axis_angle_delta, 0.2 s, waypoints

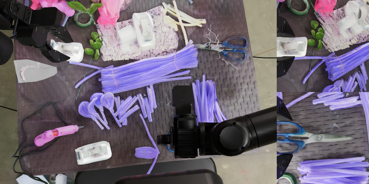R 192 -101 17, -1 -1 -100, -9 -100 1, 76. L 496 204 43, -11 -41 -91, -97 25 0, 46. Camera 155 23 1055, 18 -2 -98, -10 -99 0

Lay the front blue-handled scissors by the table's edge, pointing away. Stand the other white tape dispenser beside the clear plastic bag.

right position: 0.2 0.1 2.9; rotation: 0.45 -0.83 -0.33 0.4; gripper: 3.6
left position: 0.1 -0.1 3.1; rotation: -0.89 -0.45 0.05 0.5; gripper: 0.0
